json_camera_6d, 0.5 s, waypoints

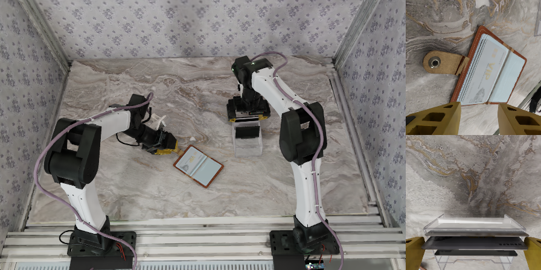R 154 -59 1049, 2 49 87, 100 -7 2, 85. L -106 51 1021, 70 45 56, 70 -27 -66, 29. Camera 970, -1 -50 -87
{"right": {"position": [0.154, -0.059, 1.049], "rotation": [-0.070, -0.866, 0.494, 0.997, -0.072, 0.016], "gripper": 0.085}, "left": {"position": [-0.106, 0.051, 1.021], "rotation": [0.146, -0.849, 0.507, 0.702, -0.272, -0.658], "gripper": 0.029}}

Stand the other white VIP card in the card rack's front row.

{"right": {"position": [0.153, -0.063, 1.042], "rotation": [-0.072, -0.867, 0.493, 0.997, -0.074, 0.016], "gripper": 0.093}, "left": {"position": [-0.106, 0.051, 1.021], "rotation": [0.146, -0.849, 0.507, 0.702, -0.273, -0.658], "gripper": 0.028}}
